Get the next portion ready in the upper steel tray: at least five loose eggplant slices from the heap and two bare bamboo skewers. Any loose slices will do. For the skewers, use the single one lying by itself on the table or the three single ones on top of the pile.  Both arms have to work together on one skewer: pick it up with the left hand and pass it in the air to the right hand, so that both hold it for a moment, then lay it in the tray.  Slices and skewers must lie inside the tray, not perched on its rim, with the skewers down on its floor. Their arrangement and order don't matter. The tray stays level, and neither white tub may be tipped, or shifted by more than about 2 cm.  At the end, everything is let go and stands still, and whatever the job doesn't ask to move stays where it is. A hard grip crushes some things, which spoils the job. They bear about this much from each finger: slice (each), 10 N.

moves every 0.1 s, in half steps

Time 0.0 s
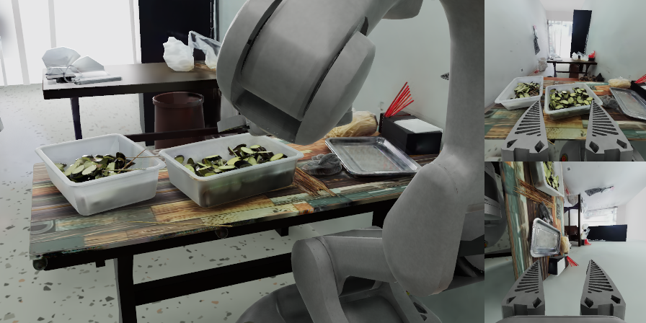C521 R623577546469537588487407535119e670537388 L503576501470538588594496533119e500513352

L505504525489518515460
L511508551478536529460
L522510567471548537460
L525510570469550539460e420498586
L521510571470552541460e417486609
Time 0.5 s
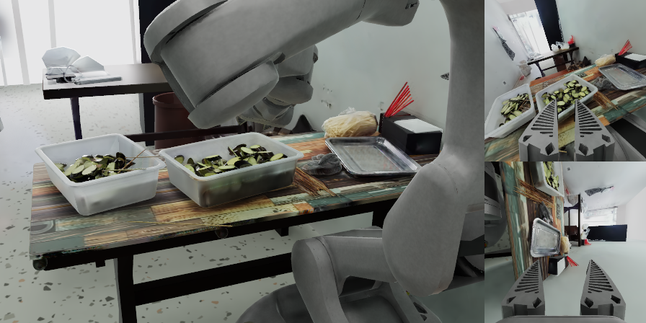C521 R623577546469537588487407535119e670537388 L506579513488552585597525499035e486510366

L514504575470552541466
L517506572470550541482
L517506572470552543494
L520510565472554541500
L519510563474554540500
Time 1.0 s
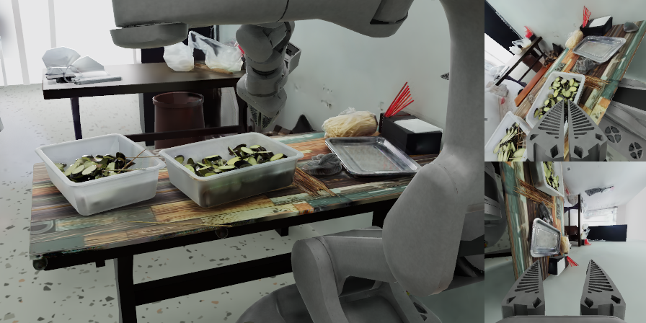C521 R623577546469537588487407535119e670537388 L512586526503571570575544451006e472499396

L513492573476558544500e458554640
L513480593476570552500e454560671
L532478604471586557500e455550706
L550476614466600564500e460534739
L563478614462616571500e471514760
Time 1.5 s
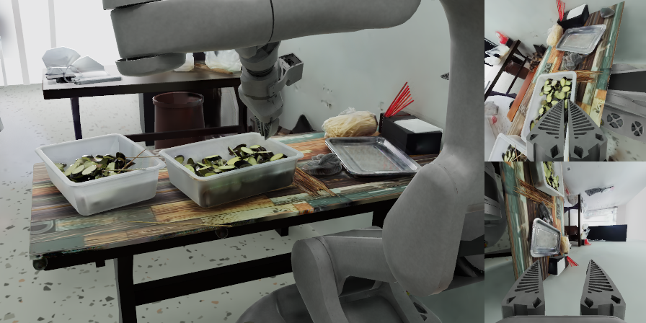C521 R623577546469537588487407535119e670537388 L515593532511578561556546431006e469508408

L570482608460628580500e482490776
L579490594459640586500e498466782
L573502575458648593500e515442785
L562516554461652596500e531424775
L547526537465650597500e551414761
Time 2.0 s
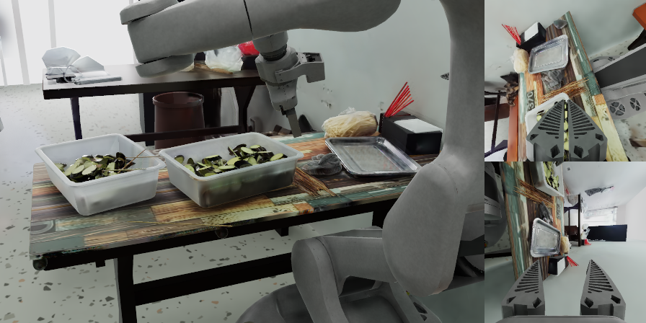C521 R623577546469537588487407535119e670537388 L536597542526589538499540408006e469512438

L532532528470642590500e570406739
L524524528478626572500e588400706
L536516533484602548500e600414665
L552514534486582530500e607440631
L563544519486564519500
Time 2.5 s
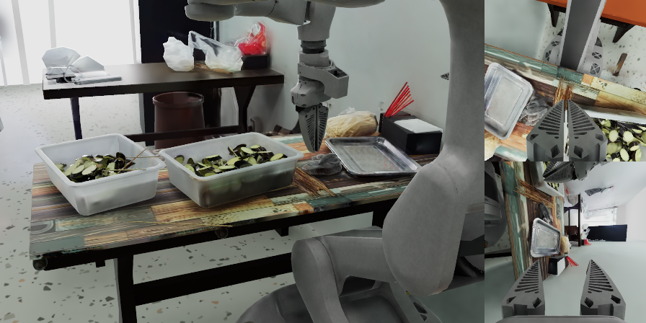C521 R623577546469537588487407535119e670537388 L546608545504600505418506444006e488498478

L559574510487556515500
L537590502491534508500
L522594499496516503500e558518535
L507558496e532502518
L506508507
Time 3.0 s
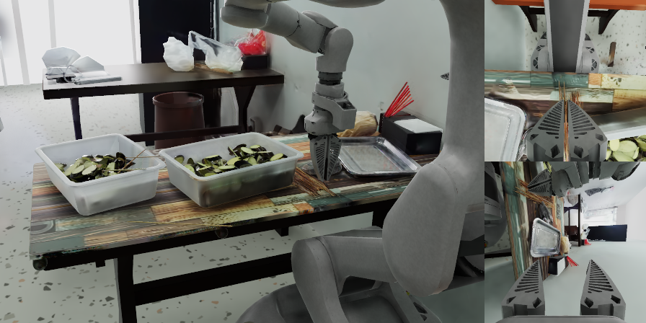C521 R623577546469537588487407535119e670537388 L552626545498600499408498462006e504502489

L504492507
L503496504
L503498504
L503498504
L503498504
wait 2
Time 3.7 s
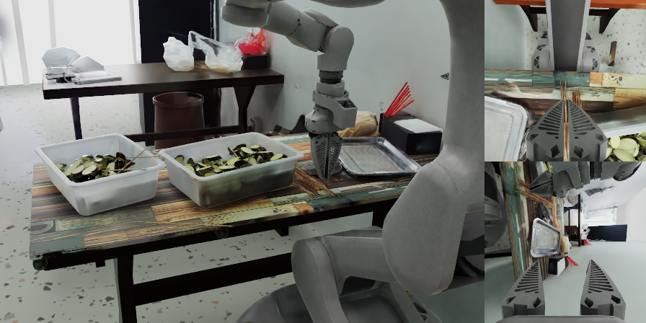C521 R623577546469537588487407535119e670537388 L553626545499600500407499462006e504502489

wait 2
L501518506
L502538512500498500500
L501544506
L501540496e527498513
L499528494e523486512
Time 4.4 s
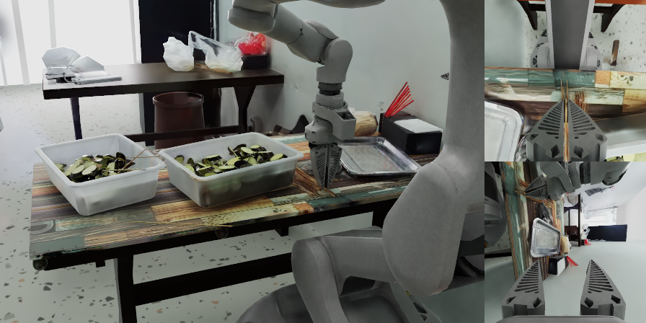C521 R623577546469537588487407535119e670537388 L553633547499600500408499462006e508504491

L499508504
L498508502
L498508498
L498508498498498500495
L498508498498498500495
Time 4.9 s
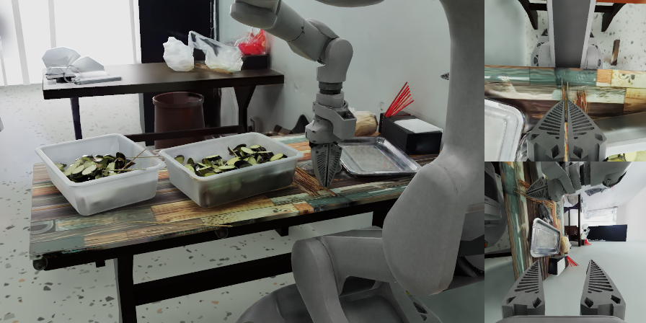C521 R623577546469537588487407535119e670537388 L553633548499600500408499462002e510502492

L495508497
L496508493
L496508493
L496508493
L496490493500500500509
L496474493
L496462499e498460500
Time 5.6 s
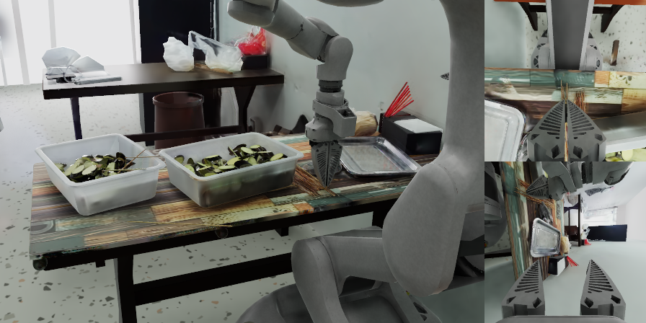C521 R623577546469537588487407535119e670537388 L553631546499600499407499462002e509501492

L497456505e504454501
L498468511
L499486506
hold
hold
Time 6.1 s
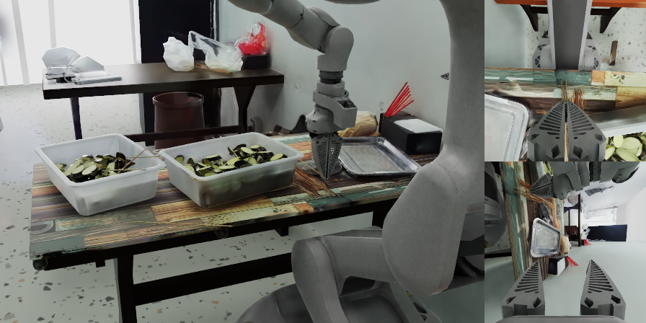C521 R623577546469537588487407535119e670537388 L553626547499600500407499462002e509495492

hold
hold
hold
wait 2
R454506516500492498460 L498470500503500493500
R407514532501484496460 L498442500503502485500
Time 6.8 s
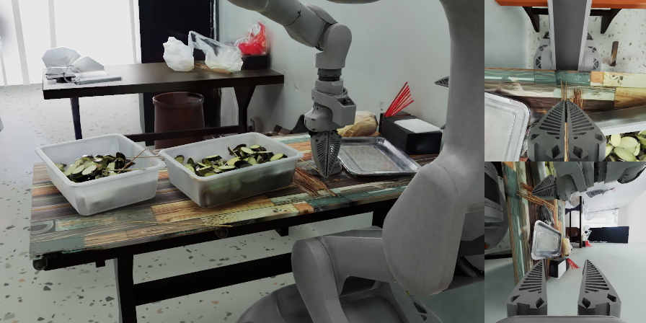C521 R618579547467539586485408536088e669542392 L553623547502600500408502462002e506493490

R377510548503478495460 L497424505506504480500
R366508555503474495460 L494422501507504482500
R363502557505472495464 L489424496508504480500e442456455
R363502557507470492487 L483428495510506478500
R363504557506464491500 L469438490509506476500
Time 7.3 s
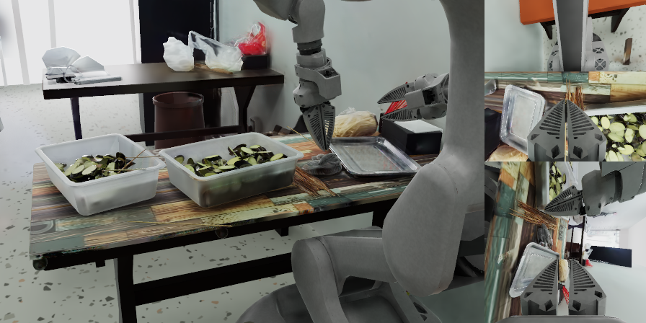C521 R585584558450541576472409531029e665567419 L551605546521598506409521466002e491485480

R360504556506458491500 L463448489509506476500
R360500552506448489500 L454460485510506478500
R363500549505442487500 L451466482510506478500
R382496551507442484500 L448474478507504476500
R391496547507442484500 L446480477507504476500
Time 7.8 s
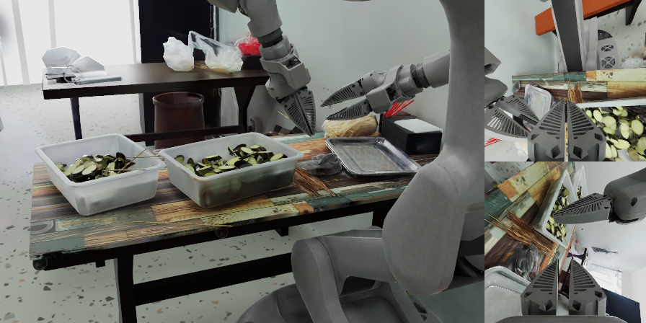C521 R552588567424547546453412512029e661577464 L541595543541590513414543473002e478485465

R403496545507440484500 L446486475506504478500
R411494545507440486500 L450488474506504478500
R422486545508446488500 L470496482503504487500e483524475
R427480542508450488500 L487504486
R458474531507470494500 L498508490
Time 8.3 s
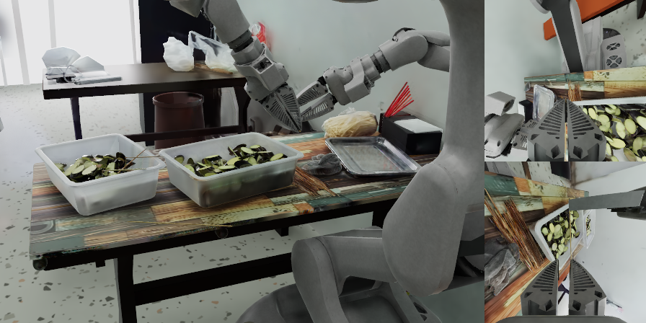C521 R532591573417556509444419485029e650563505 L534592540553584515420555477002e473489458

R484468522504490501500 L495508495
R497488505 L495506495
R498498498 L497506495
R497498496 L500502498
R497498496
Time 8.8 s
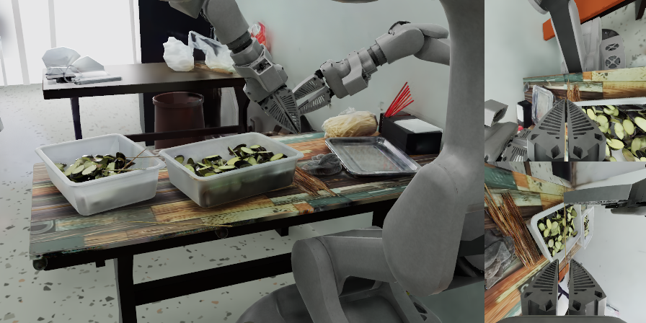C521 R531588575417555508444419483029e646559510 L534593539552584514419554477002e473489458

R497498496
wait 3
R480512502
R460524504
R457530507
R461524508
R477512509500502500495
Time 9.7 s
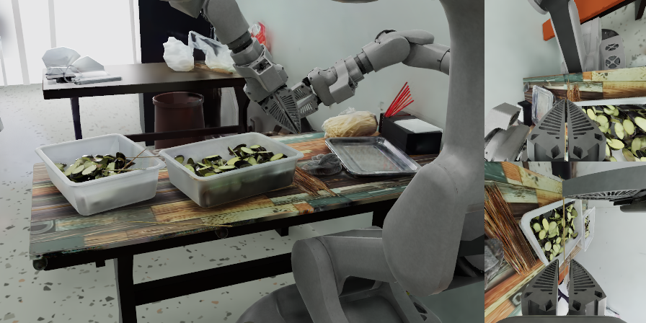C521 R522593575417555506445418483028e641559510 L534593539552584514419554477002e473489458

R494504509500504500495
R502502510502504500494
R504504507502502498494
R504506507500502498494
R504506509500502498494
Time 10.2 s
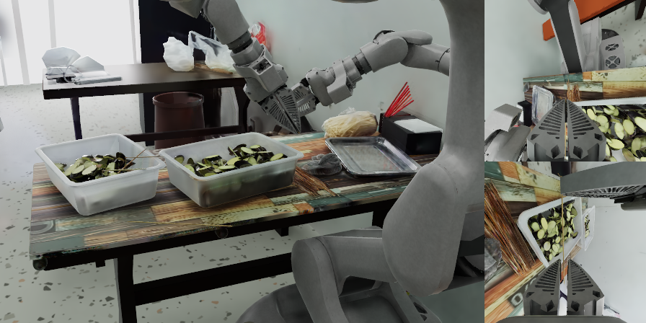C521 R521593575417555507445418483016e640559510 L534593539552584514419554477002e473489458

R503502505500502500494
R501500504502500500495
R500502502500500500495
R500502500500500500495
R500498500500500500495
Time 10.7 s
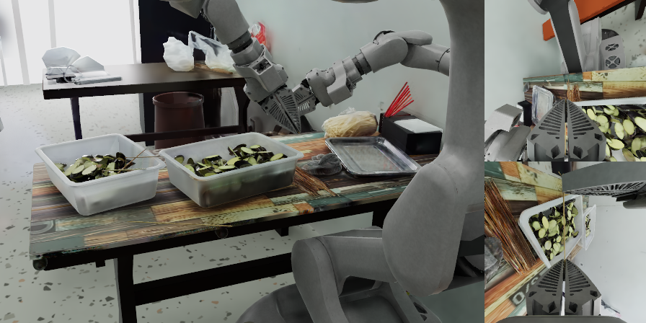C521 R522594576417555508444419483002e640559510 L534593539552584514419554477002e473489458

hold
hold
hold
R500500500500500500507
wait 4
L500500500500500500514
L500500500500500500507
hold
hold
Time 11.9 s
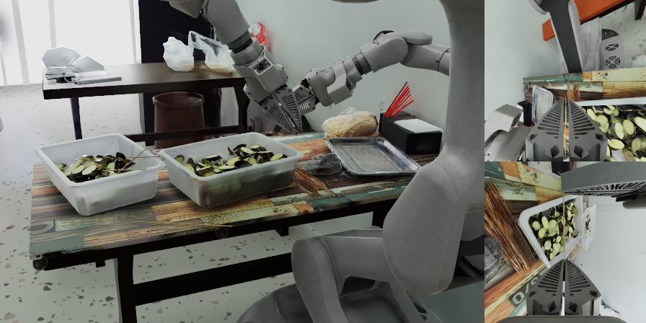C521 R522594576417555508444419483001e640559510 L534593539552584514419554477008e473489458

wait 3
L496494499
L491488498
R540500514503502487500 L487478497
R582502530506502472500 L485472497
R610504546509504463500 L507496503496496511500
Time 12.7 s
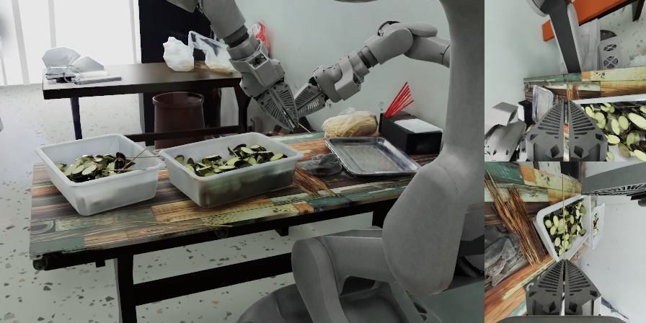C521 R532595579425565510434427482001e643557512 L531591538550585514418552476007e474487458

R619508553510504461500 L528522508492494520500
R622516554510504459500 L545528519493494524500
R620524555510502459500 L545530521493496526500
R618530557510502459500 L547532519493496526500
R617534559510504459500e532452534 L548532516493494524500
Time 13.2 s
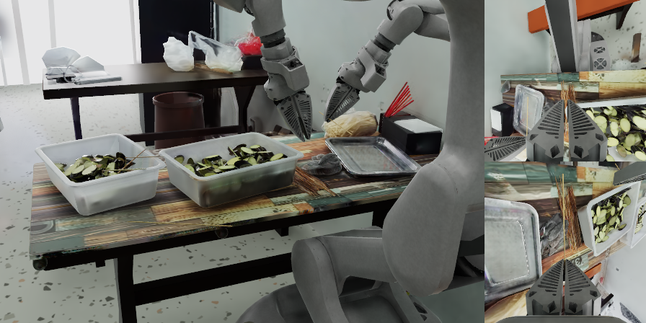C521 R562603592454587518412457480001e648548520 L540599542530595509410531469007e481484468

R615538560510504459500e531452532 L546538515491494524500
R620528575513506463500 L544542513491496524500
R617530571513506463500 L539550512492496522500
R615540560510504461500 L536560507492496520500
R596548549506504468500e495472517 L527568502492496518500
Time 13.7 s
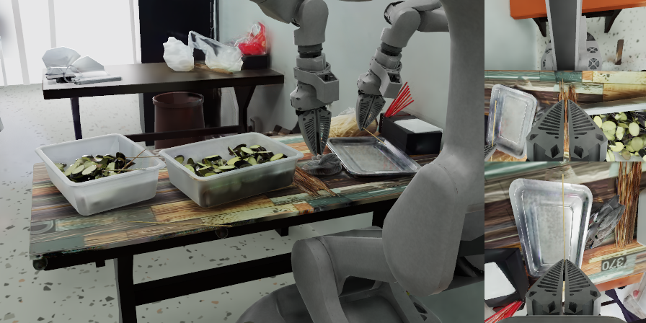C521 R590614607485595527402490481001e650540525 L548611545509599504407510464007e495486483

R576554539505502474500e499478513 L522572499493496516500
R559548539505502487500 L516574499493496516500
R540552526503502493500 L510574500495496515500
R529556512 L508546500498498509500
R517554505 L505518497e525494511
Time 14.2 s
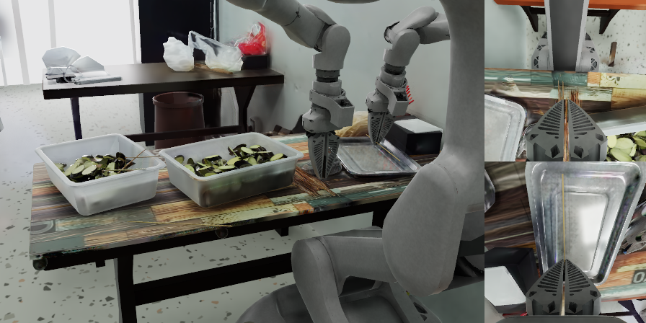C521 R602627613495596529402501482001e649539526 L551626544499600499408499461007e506494491

R511534502500500500514 L498504500e515484505
R505516497500500500514 L502494508
R502506498500500500509 L503496505
R502506500
R502504500
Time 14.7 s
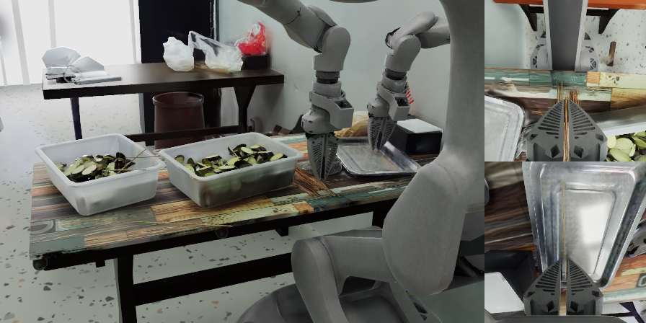C521 R603630613495596529402500482013e649539526 L550626545498600500408498461007e508492491

hold
hold
hold
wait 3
R499468504500500500528 L497512507
R496436511500500500528 L494522511
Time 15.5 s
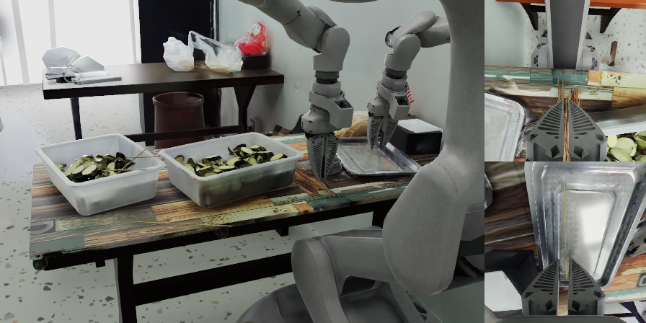C521 R603627614496596529402501482030e649538526 L550627547499600500408499460007e509493491

R491408524502498500516 L495530507
R489400533506498499500 L496530501
R484392548512496499500 L498526498
R480390561516496499500 L497524496
R480388570518494498500 L499518496
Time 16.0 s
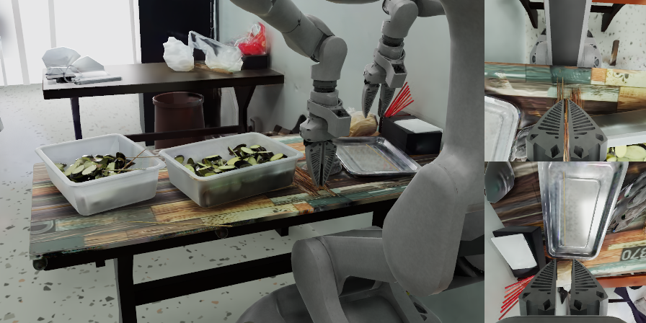C521 R600603625496593537402504481039e645528531 L550632548499600500408499460007e511496492

R481388574520494498500 L499514496e511500504
R478390572520494498500 L497510496e511498504
R478390570518494498500e473430518 L498508498
R479396564516494499500e473430516 L498508498
R483392567518496498500 L497508496
